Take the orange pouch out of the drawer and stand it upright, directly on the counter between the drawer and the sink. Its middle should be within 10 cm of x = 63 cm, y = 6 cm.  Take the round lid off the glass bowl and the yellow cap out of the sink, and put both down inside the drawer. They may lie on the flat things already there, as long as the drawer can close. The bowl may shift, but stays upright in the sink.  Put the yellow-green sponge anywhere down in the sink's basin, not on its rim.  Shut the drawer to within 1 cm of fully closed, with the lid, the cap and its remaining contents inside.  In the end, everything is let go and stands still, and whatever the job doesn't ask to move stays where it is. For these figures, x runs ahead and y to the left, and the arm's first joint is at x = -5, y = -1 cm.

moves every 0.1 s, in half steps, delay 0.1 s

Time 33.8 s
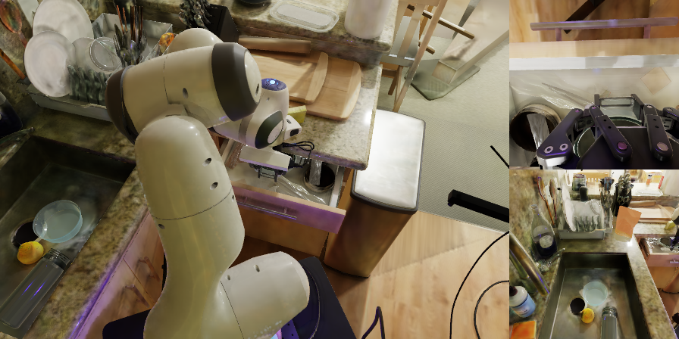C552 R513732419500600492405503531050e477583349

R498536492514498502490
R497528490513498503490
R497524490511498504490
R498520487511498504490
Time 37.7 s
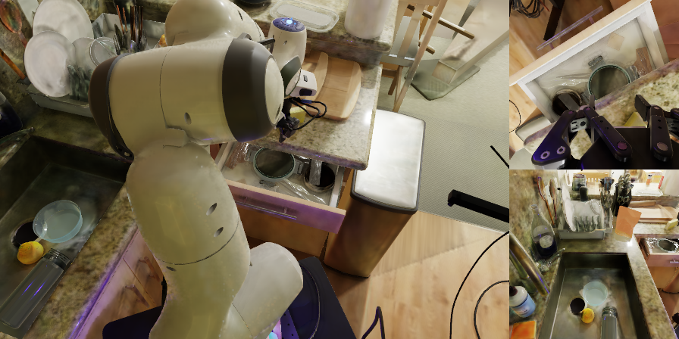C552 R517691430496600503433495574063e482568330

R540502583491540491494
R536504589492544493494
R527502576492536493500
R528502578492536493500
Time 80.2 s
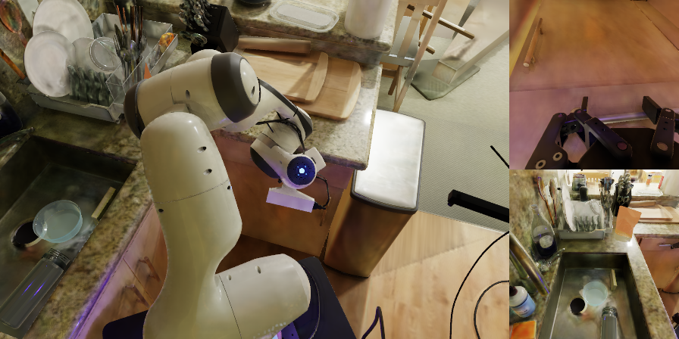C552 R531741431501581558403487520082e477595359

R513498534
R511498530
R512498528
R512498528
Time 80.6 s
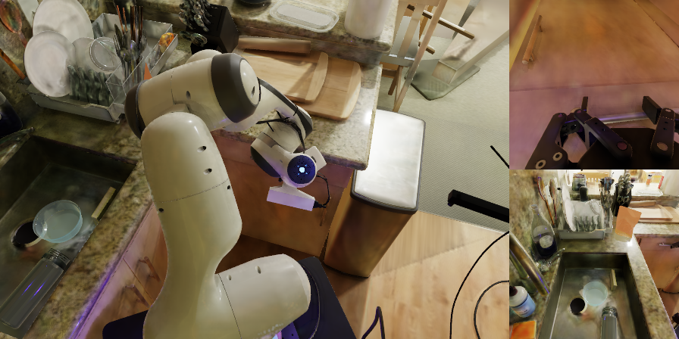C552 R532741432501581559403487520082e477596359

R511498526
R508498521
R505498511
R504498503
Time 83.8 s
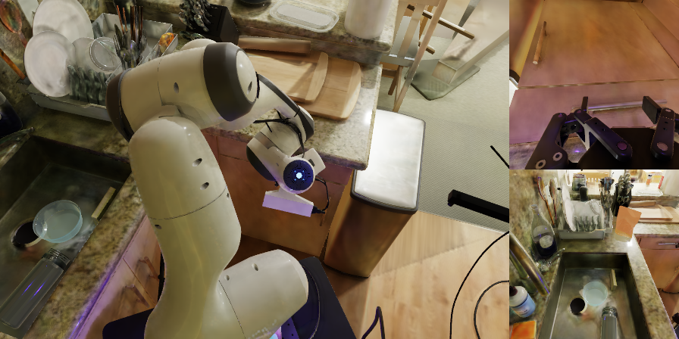C552 R528730422501580560403487520082e476584350

R505502502
R505502502
R505502502
R505502502
R504502503
hold
R500502504
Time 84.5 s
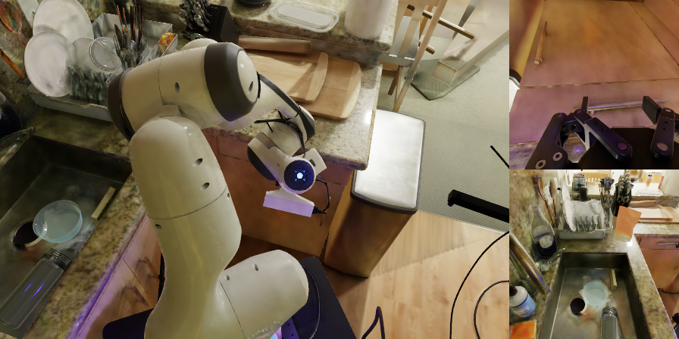C552 R529730422502580560403487520082e476584350

R500502504
R500502504
R500502504
hold
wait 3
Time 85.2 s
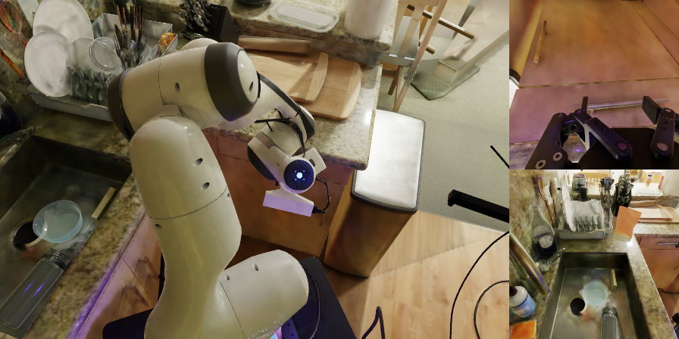C552 R529730423502580560403487520082e476584350

hold
hold
hold
hold
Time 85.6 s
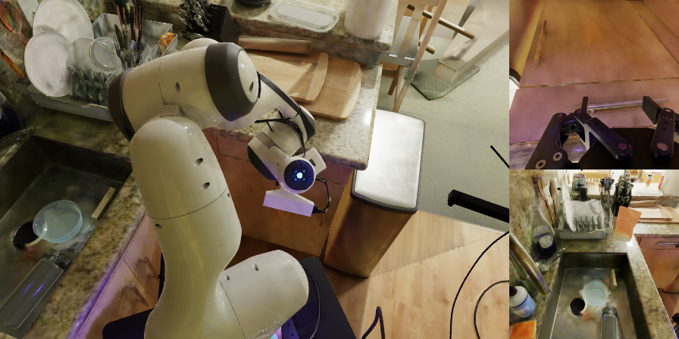C552 R529730423502580560403487521082e476584350

hold
hold
hold
hold
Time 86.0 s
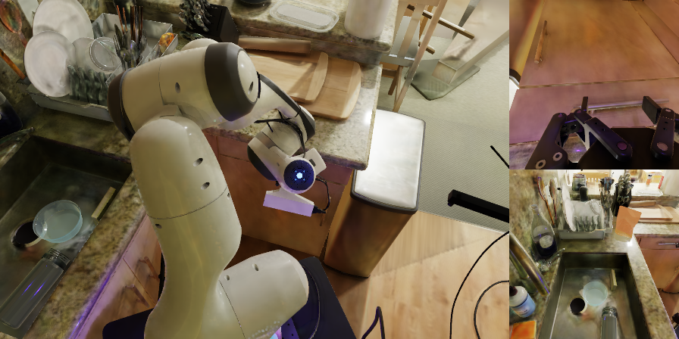C552 R529730423502580560403487521082e476584350

done
